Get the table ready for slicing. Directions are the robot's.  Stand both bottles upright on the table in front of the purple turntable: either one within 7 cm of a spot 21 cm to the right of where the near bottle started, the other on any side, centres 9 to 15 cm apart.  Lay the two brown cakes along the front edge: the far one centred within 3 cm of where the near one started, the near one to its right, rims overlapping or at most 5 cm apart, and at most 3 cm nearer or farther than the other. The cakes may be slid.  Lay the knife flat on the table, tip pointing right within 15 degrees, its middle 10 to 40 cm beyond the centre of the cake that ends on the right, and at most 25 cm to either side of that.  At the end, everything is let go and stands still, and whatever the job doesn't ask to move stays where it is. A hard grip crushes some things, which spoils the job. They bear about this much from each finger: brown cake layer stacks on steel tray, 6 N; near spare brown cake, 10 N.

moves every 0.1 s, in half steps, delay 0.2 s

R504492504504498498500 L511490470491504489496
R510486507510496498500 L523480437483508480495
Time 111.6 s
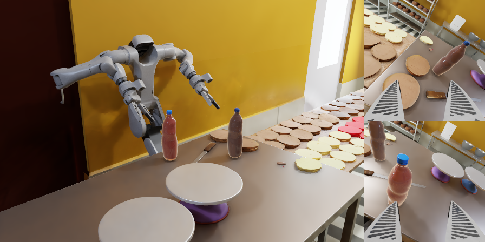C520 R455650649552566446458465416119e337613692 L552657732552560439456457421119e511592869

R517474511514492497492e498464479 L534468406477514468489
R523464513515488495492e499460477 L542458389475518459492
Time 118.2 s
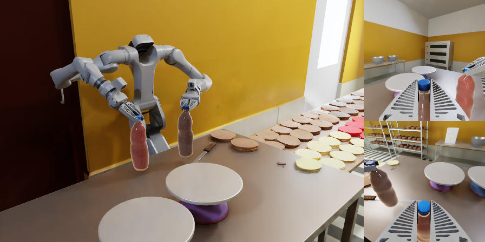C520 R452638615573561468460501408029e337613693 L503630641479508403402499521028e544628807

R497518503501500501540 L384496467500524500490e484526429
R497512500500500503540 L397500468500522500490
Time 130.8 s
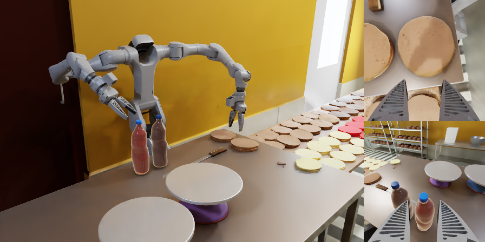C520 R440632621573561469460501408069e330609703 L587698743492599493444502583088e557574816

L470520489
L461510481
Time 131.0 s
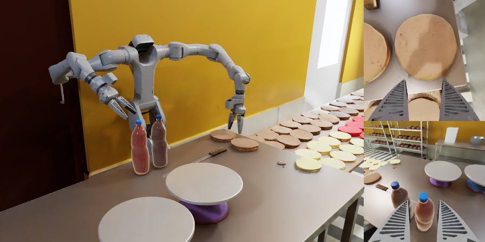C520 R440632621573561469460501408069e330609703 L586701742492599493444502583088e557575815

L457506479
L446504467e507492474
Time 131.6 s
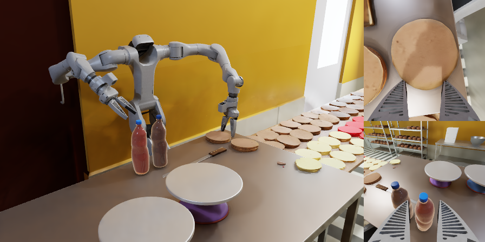C520 R440632621573561469460501408069e330609703 L573703733491599493444501583090e559574809

L429502444
L428504445
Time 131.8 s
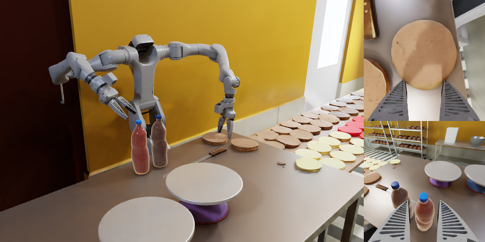C520 R440632621573561469460501408069e330609703 L566703727491599493444501583090e560574805

L428504445
L435504452
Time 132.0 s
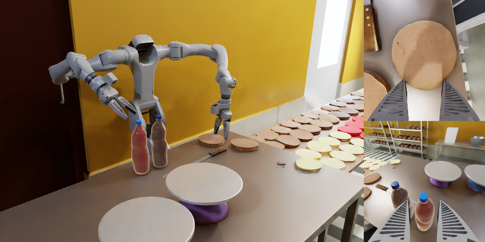C520 R440632621573561469460501408069e330609703 L560703721492599493444501583090e561574800

L443504459
L456504471
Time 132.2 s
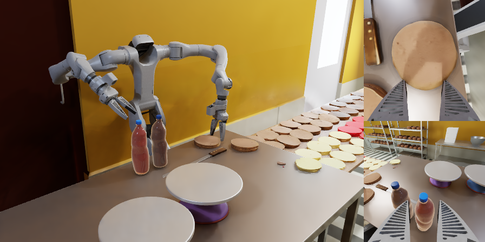C520 R440632621573561469460501408069e330609703 L554702716492599493444501583090e561574795

L465504479
L480504492
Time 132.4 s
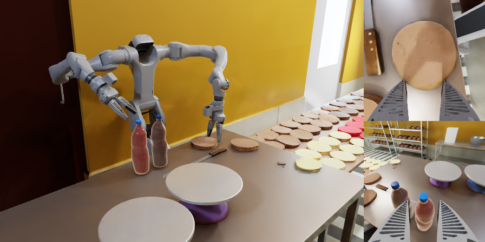C520 R440632621573561469460501408069e330609703 L549702712492599493444501583090e561575790

L490504499
L494504503
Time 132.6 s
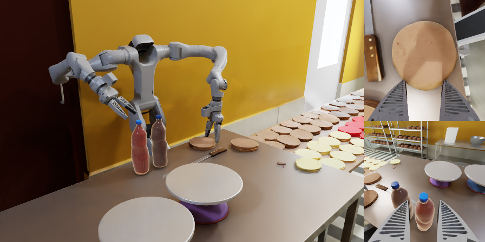C520 R440632621573561469460501408069e330609703 L546702710492599493444501583090e561575788

L496504502
L497504503
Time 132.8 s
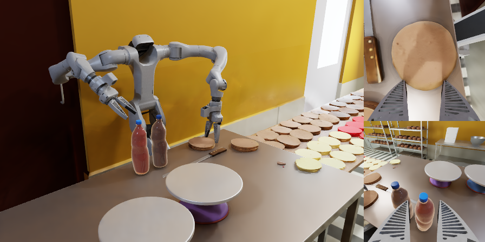C520 R440632621573561469460501408069e330609703 L546703710491599493444501583090e561575787

L497504503
L497502503
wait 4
L509474505
L517446511
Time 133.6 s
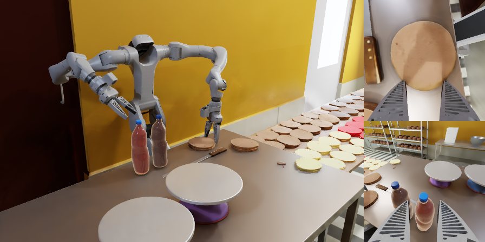C520 R440632621573561469460501408069e330609703 L546703710491599493444501583090e561575787

L541428497497488500500
L559426483494478500500
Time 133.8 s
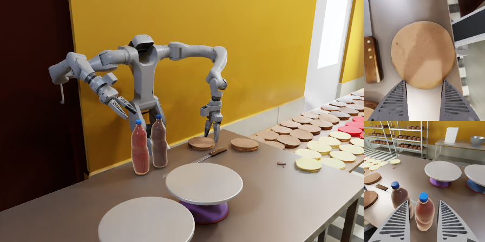C520 R440632621573561469460501408069e330609703 L546700711491599494444500583090e561574789

L576452464492460500500
L587478449487448502500
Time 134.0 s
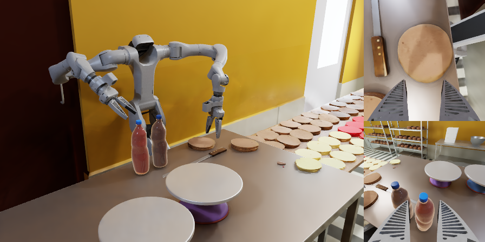C520 R440632621573561469460501408069e330609703 L549693710490599492441500581090e561571791

L591498445487440502500
L588506445489440503500
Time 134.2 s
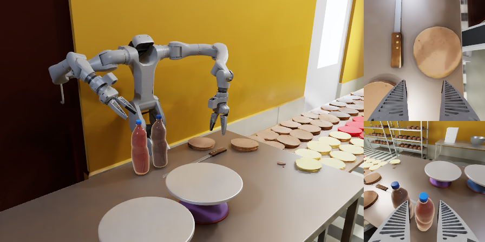C520 R440632621573561469460501408069e330609703 L557688706491599487429503570090e561570792

L587508444489440503500
L585510445487440505500
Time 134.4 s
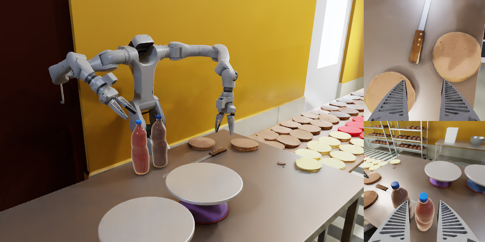C520 R440632621573561469460501408069e330609703 L566687699494598480416505553090e561572791

L584512447487440505500
L583514448489440506500
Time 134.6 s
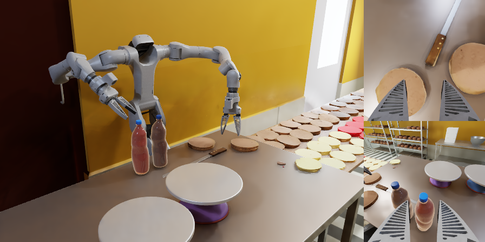C520 R440632621573561469460501408069e330609703 L575687693497596474406507534090e561575789

L580516448489440506500
L581516447490440505500
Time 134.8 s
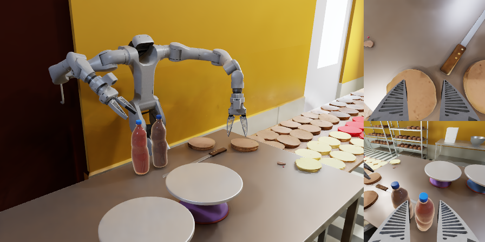C520 R440632621573561469460501408069e330609703 L584687686502595468401506513090e561578786

L571524451492444506500
L563528452492450506500
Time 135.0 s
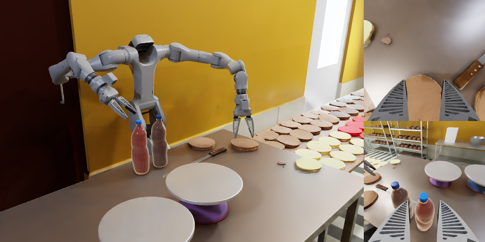C520 R440632621573561469460501408069e330609703 L593686680508593464401505491090e560583782

L540538468493466505500e488516457
L518544481497482503500e493506472
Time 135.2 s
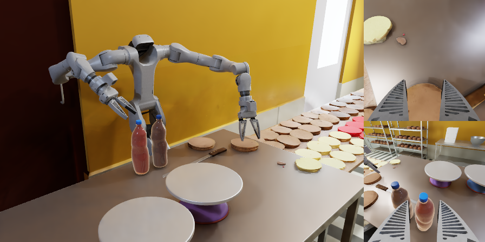C520 R440632621573561469460501408069e330609703 L601688676514592463404503471090e559587777

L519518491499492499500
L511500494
